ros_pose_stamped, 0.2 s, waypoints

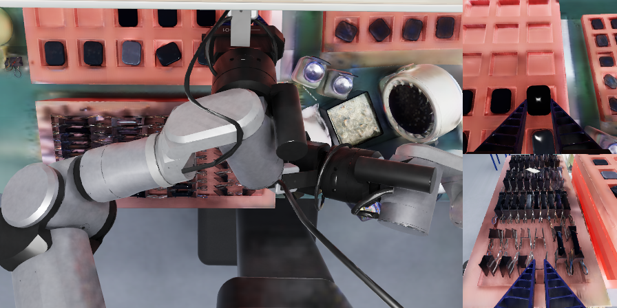R 216 49 128, -1 81 -59, 100 1 0, 14. L 464 73 160, 65 -1 -76, 1 -100 2, 34. Camera 368 92 788, -22 0 -97, 1 -100 0
right_pose: {position: {x: 0.2161, y: 0.0489, z: 0.1283}, orientation: {x: -0.626, y: -0.634, z: -0.321, w: 0.321}}
right_gripper: {position: 0.0142}
left_pose: {position: {x: 0.4641, y: 0.0734, z: 0.1600}, orientation: {x: 0.938, y: 0.008, z: 0.347, w: 0.007}}
left_gripper: {position: 0.0342}

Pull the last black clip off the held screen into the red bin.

right_pose: {position: {x: 0.2163, y: 0.0486, z: 0.1283}, orientation: {x: -0.626, y: -0.634, z: -0.322, w: 0.321}}
right_gripper: {position: 0.0000}
left_pose: {position: {x: 0.4667, y: 0.0694, z: 0.1543}, orientation: {x: 0.938, y: 0.006, z: 0.346, w: 0.006}}
left_gripper: {position: 0.0197}
